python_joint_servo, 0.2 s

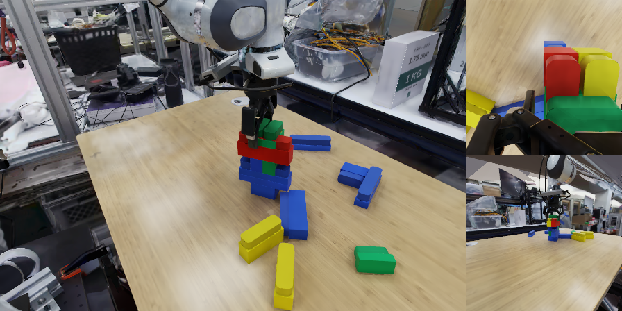R joints -2 16 8 -116 0 133 65, 596 62 153, 1 3 -100, 86 50 2, 88. Camera 233 -405 494, 43 71 -55, 83 -55 -6
arm.servo_j([-0.031, 0.281, 0.134, -2.018, -0.005, 2.320, 1.137])
arm.gripper.move(0.088)

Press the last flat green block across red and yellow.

arm.servo_j([-0.036, 0.231, 0.136, -1.996, 0.006, 2.239, 1.128])
